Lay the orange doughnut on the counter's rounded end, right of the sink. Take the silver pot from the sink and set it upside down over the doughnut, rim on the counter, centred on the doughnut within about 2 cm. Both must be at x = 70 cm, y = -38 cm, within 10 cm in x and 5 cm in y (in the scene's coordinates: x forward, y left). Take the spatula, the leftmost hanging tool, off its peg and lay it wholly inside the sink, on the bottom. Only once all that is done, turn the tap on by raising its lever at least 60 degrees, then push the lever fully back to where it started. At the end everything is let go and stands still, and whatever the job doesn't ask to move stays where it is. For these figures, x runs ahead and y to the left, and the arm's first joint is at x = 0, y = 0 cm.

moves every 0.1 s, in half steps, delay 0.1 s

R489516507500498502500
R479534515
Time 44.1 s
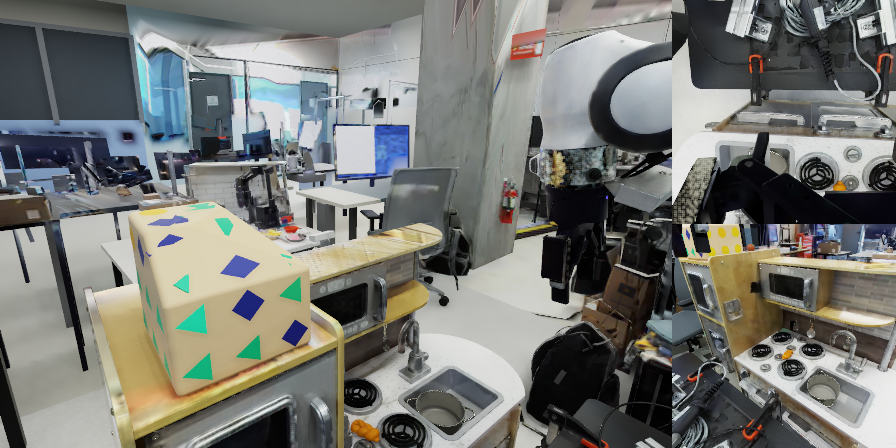C516 R591562372515599499423511438084e659471285

R454568533504494509500
R435596547507492515500
R416622557510488518493
R409634561511488520493
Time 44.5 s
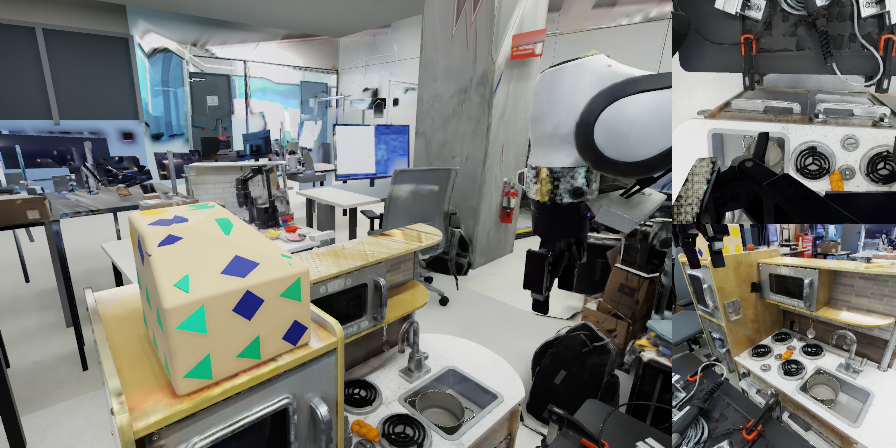C516 R585570377510599503423510436083e655469290

R404640564511486520492
R400640567511486520500
R399640570511486520494
R400642574513484520500
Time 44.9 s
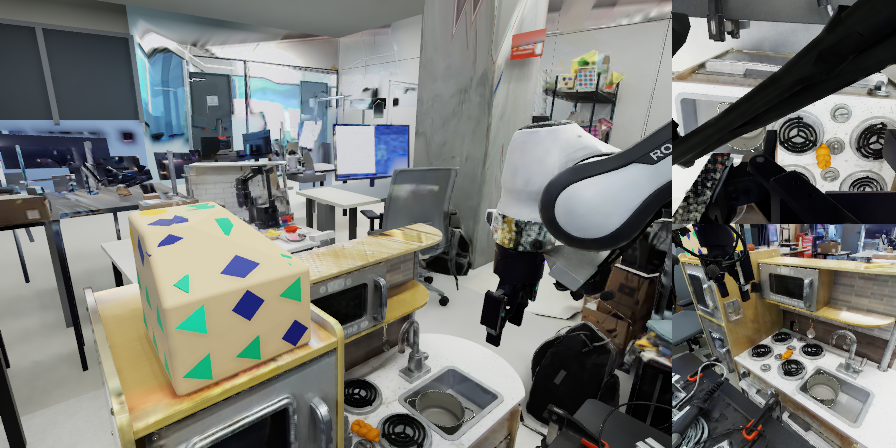C516 R572590386499599510426506433074e643466305

R398642576513484520493
R395642579513484520500
R393642583513484520495
R394642587515484519500
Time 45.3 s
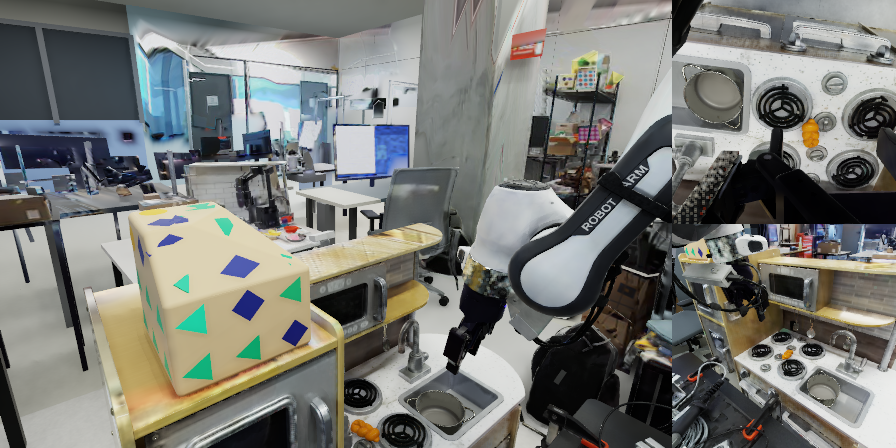C516 R558609395487598516430502428067e626469326

R397642590515486519495
R399642588514488517500
R402640583512490516495
R403636581511490514500
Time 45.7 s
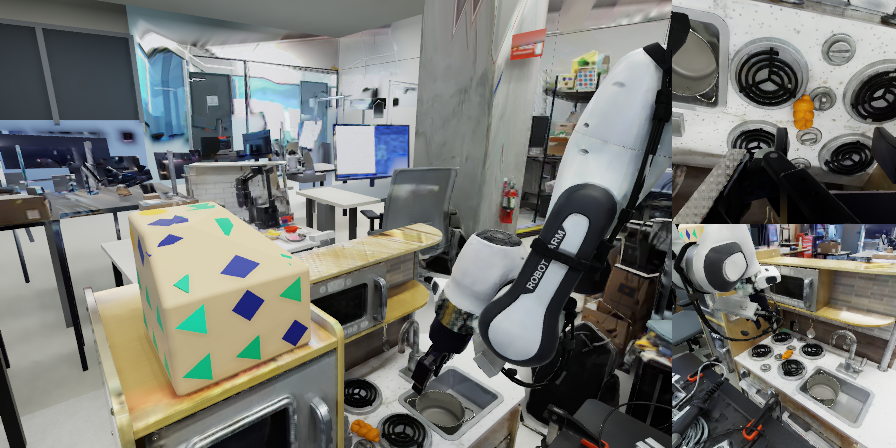C516 R545629405477595521434500425061e609482346

R407630580511490512500
R411626581511490512500
R419620579510492508500
R423616577510494506500
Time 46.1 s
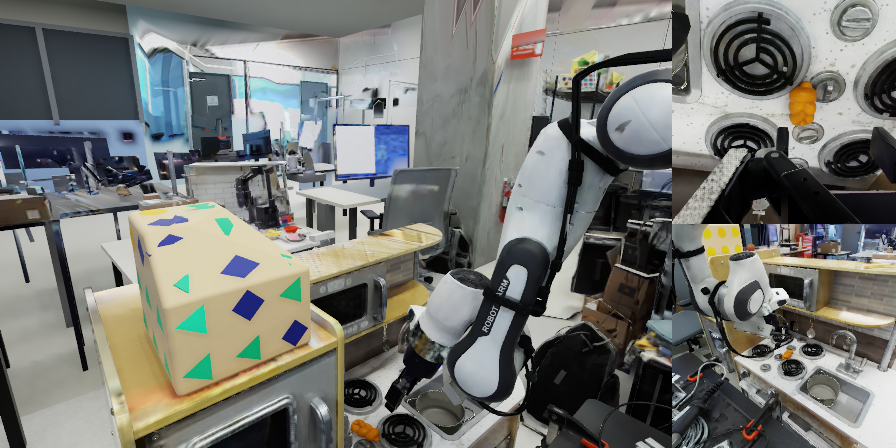C516 R533647414471593523436499423059e597500359

R428612573507494505500
R430610571507494505500
R440598561507494503500
R451586548504496501500
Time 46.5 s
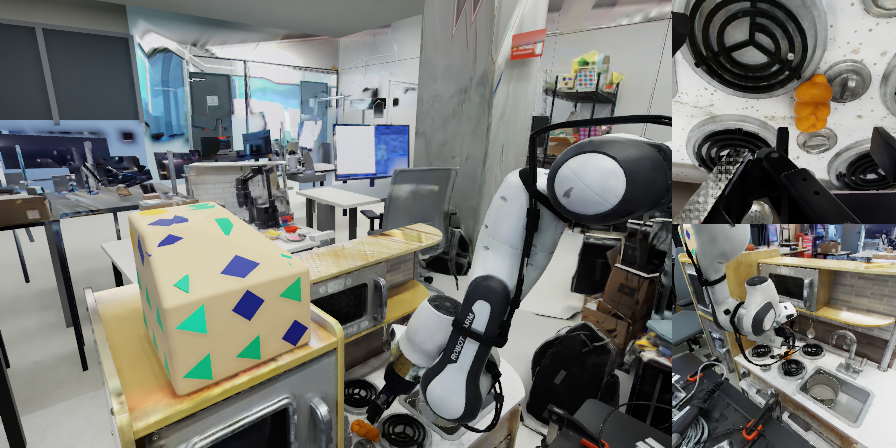C516 R525663423469592524437499422059e591517366

R464558533
R476532522
R483512516
R490502510
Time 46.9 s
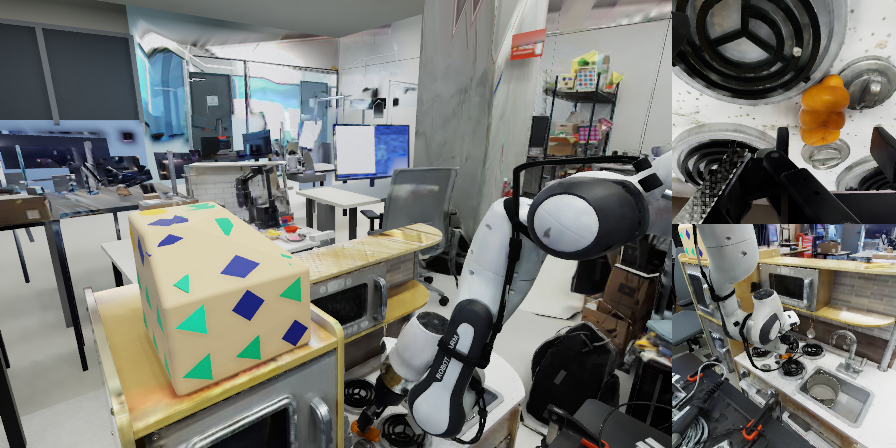C516 R521672427468591525437499422059e588527369

R493500508
R497500503
hold
hold
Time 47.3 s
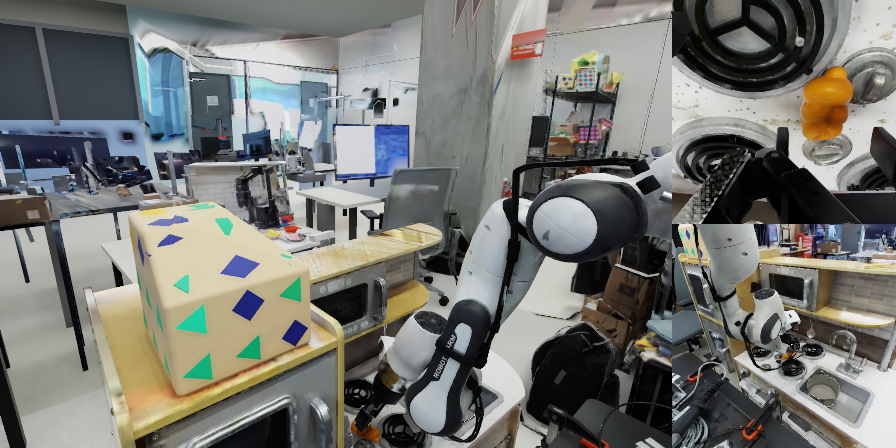C516 R520672428468591526437500422059e588528369

hold
hold
hold
hold
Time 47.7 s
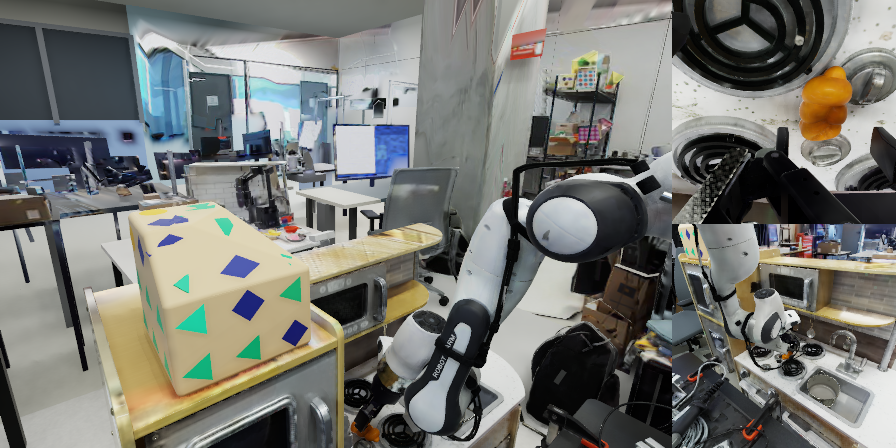C516 R519672427468591525438500421059e588528369

R493514508
R487526513500502502500
R483538516
R481546515
R482548512
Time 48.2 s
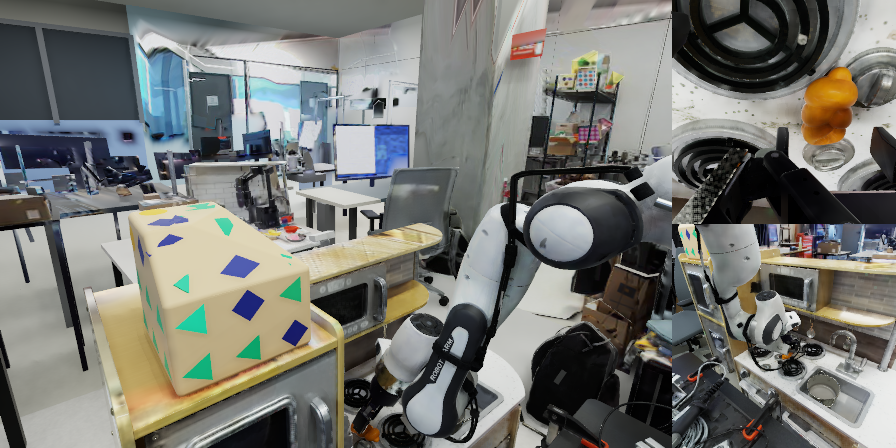C516 R519675429468591525438500421059e588531369

R482546510
R485532507
R487518507
R491506504498502500460
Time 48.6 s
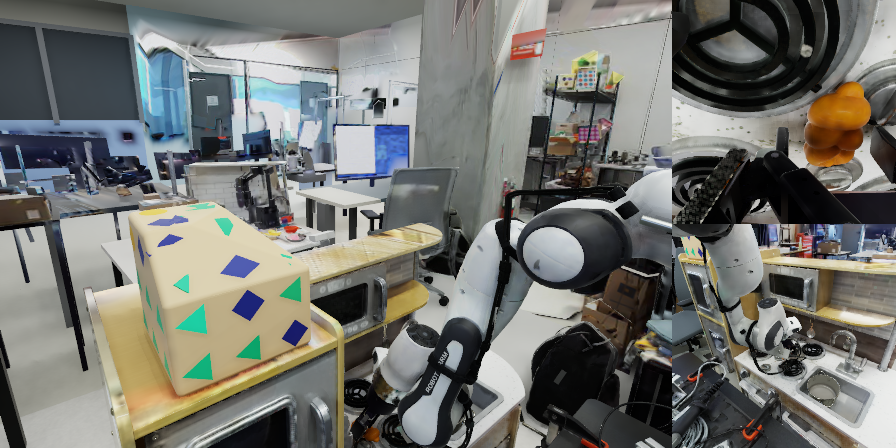C516 R517681430468591525438500421059e587538370

R493500504498502500460
R496500501498502500460
R498500498498502502460
R497502497498502502460
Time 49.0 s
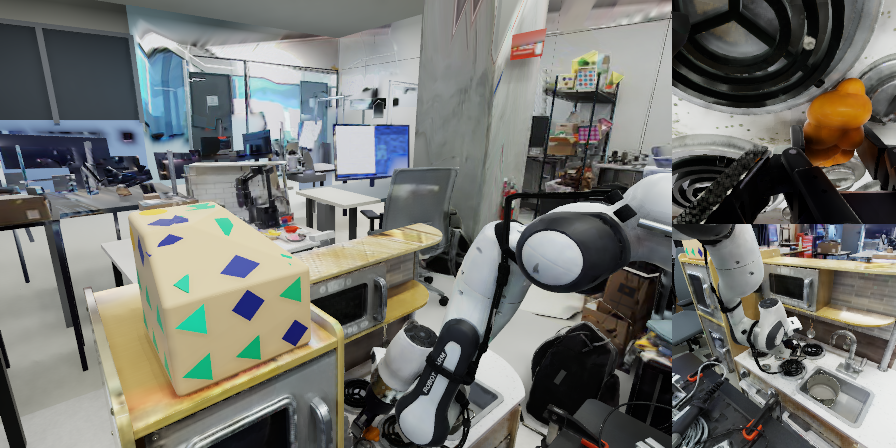C516 R516681430468591525438500421040e587539370

R498502498498502502460
R500502498498502502460
hold
hold
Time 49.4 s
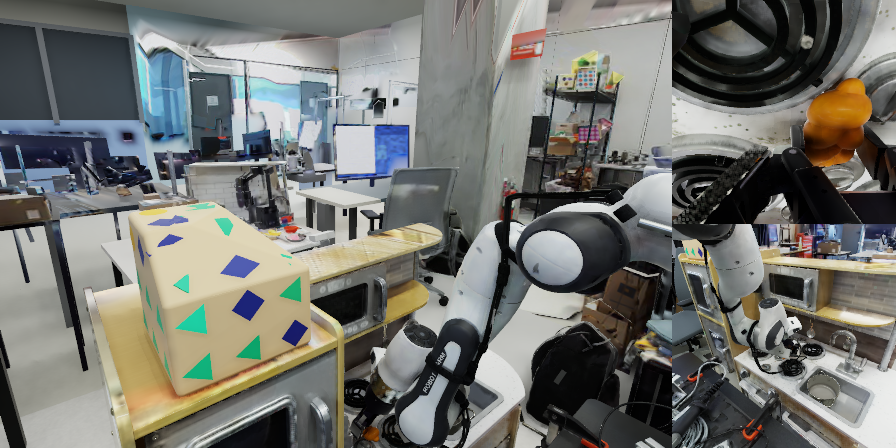C516 R516681430468591525438500421040e587539370

hold
hold
hold
hold
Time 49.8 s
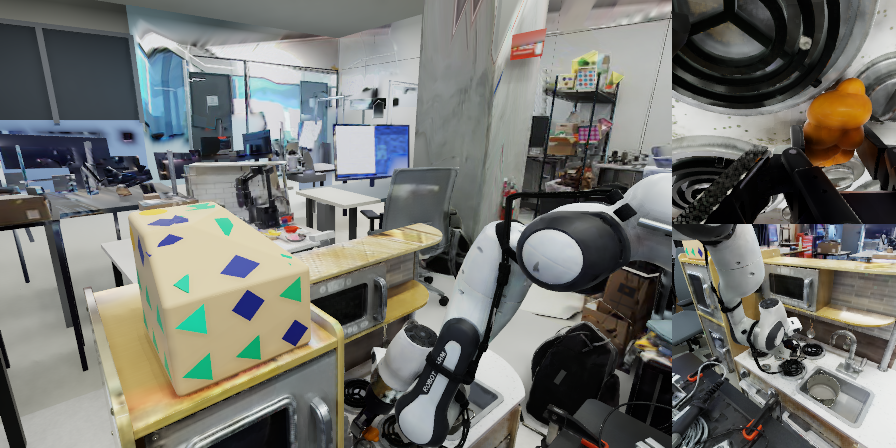C516 R516681430468591525438499422040e587538370

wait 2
R508464490
R515426482500500498490
R526396470
R534372462
R559368471497506495490
R582374480497512495490
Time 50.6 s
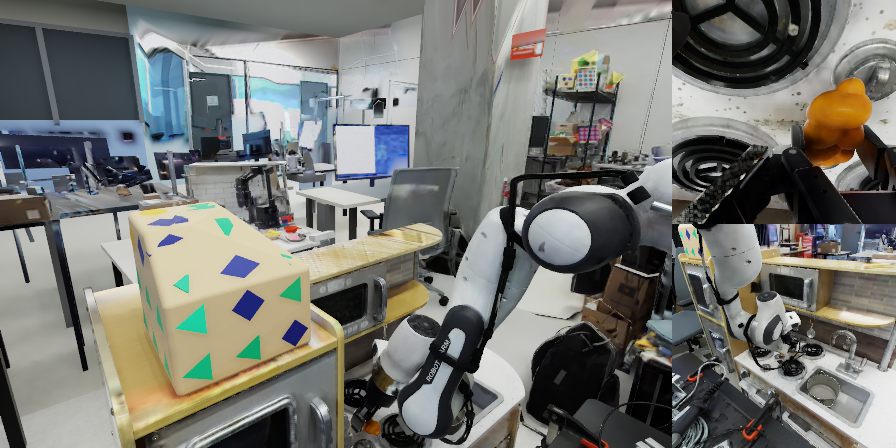C516 R517673428467591525438499422040e588530369

R624394505492524490490
R660412528487532487490
R684434545484540483490
R693446556482542482490
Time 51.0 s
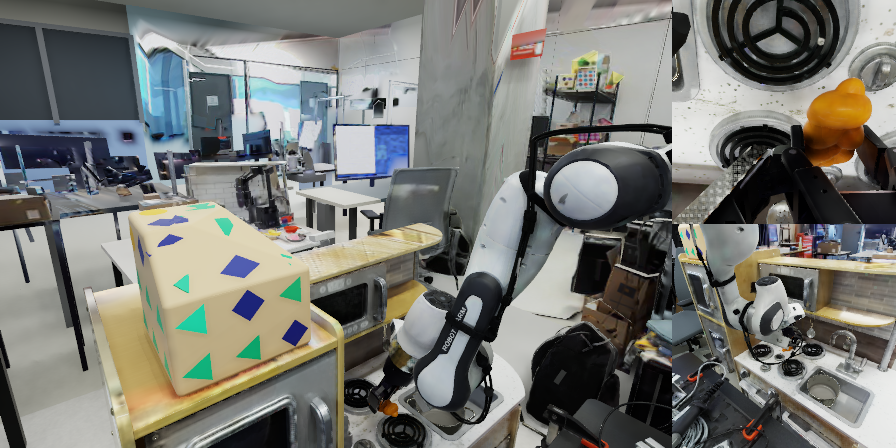C516 R530662431472593525430498428040e594517369

R687460565484542485490
R676470572487542487490
R667476578492542490490
R662478583496542493490
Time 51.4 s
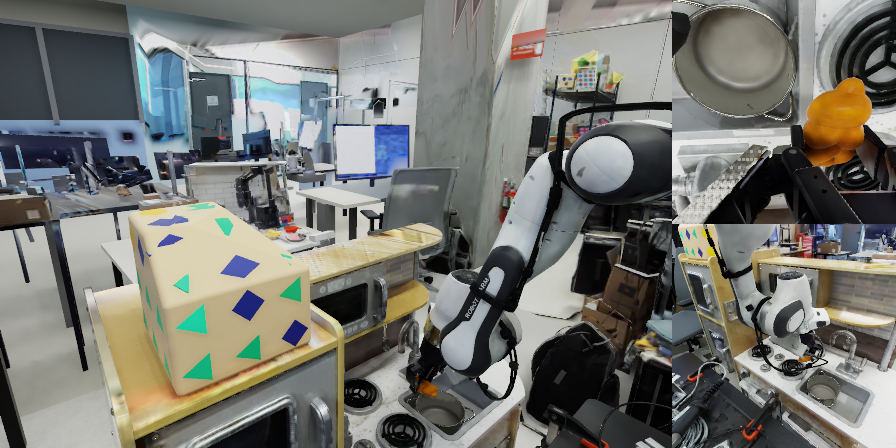C516 R557659443483596523417499444040e605511373

R649482600502542498490
R640484614506540499490
R632490633511540502490
R626500644513538503490
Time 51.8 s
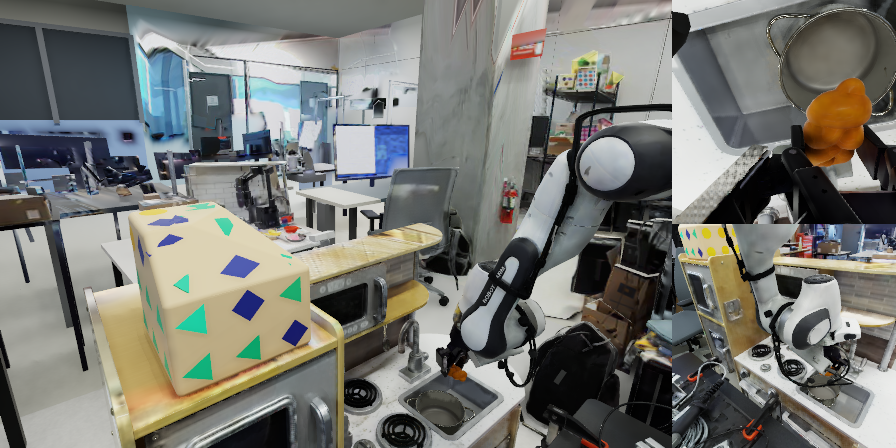C516 R580658458489596527408501462040e614512378

R623508649513538505490
R622512651515538505490
R625516638513538503490
R626516626513538503490
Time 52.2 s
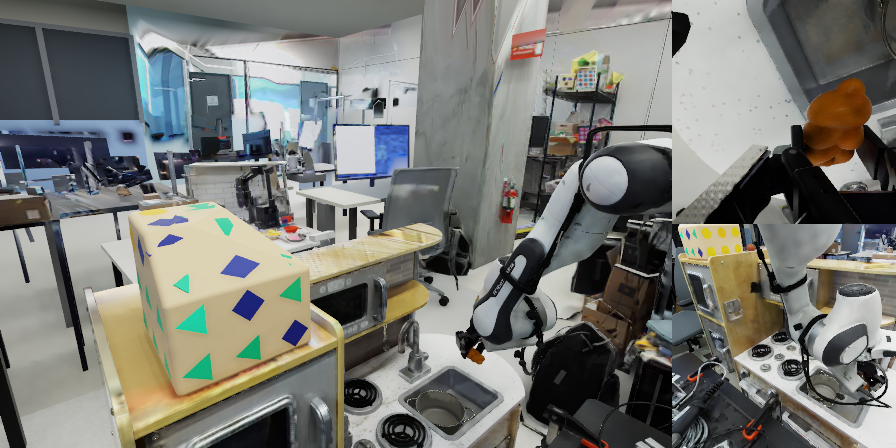C516 R600660477493594535402500479040e622518383

R605536606509532502490
R586552594507526503490
R555572572504518501490
R531586555504510499490
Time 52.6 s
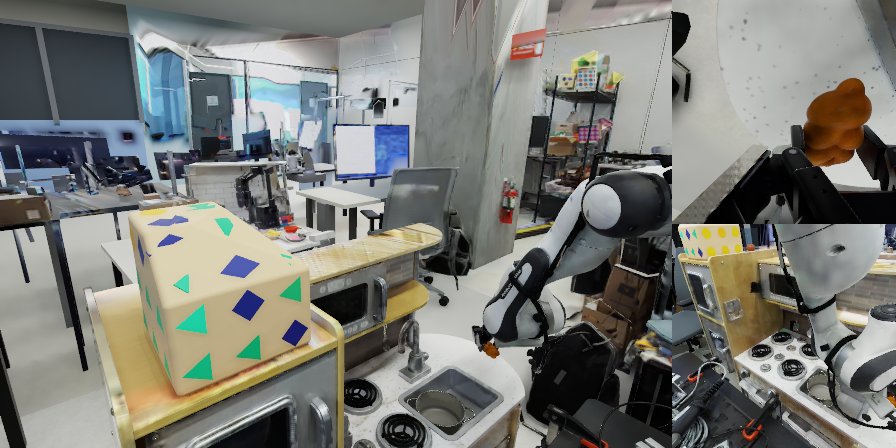C516 R617666491497592539400499494040e627529388

R511574541502506500490
R501558533
R501536531
R502520526
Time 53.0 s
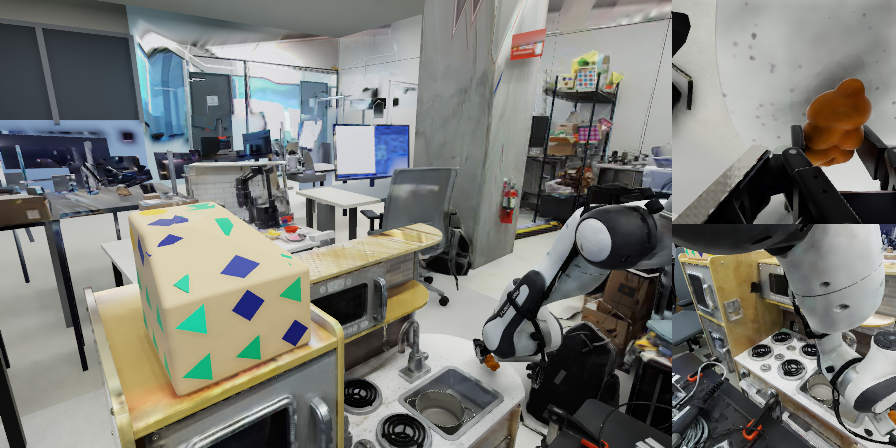C516 R619679494498592540400499497040e629542390

R503506524
R504496520
R505494515500502498522
R507492511500502498522
